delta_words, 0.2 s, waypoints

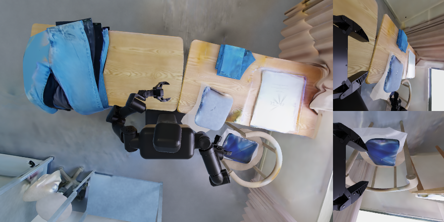R 543 1670 -582, 83 50 -24, 48 -86 -14, 94. L 28 1465 -48, 80 59 6, 8 0 -100, 94. Camera 1600, 0 99 -13, 100 0 0

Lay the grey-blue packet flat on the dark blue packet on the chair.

R left 7 up 52 away 5 cw 1 tipright 2 close 1 L right 0
